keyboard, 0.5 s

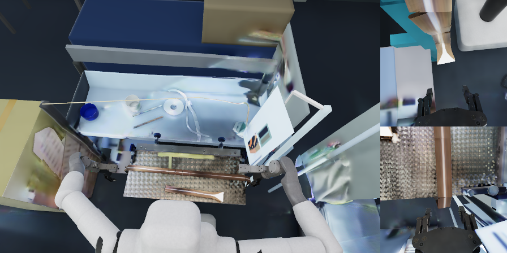R 342 1198 298, -26 96 6, 8 -4 100, 58. L -461 1371 364, 48 88 -3, -9 2 -100, 63. Camera 1229, 1 89 46, 100 -1 0

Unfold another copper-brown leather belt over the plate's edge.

R> a1 r18 s17 j2 z15 L> a14 r61 s21 i7 x10
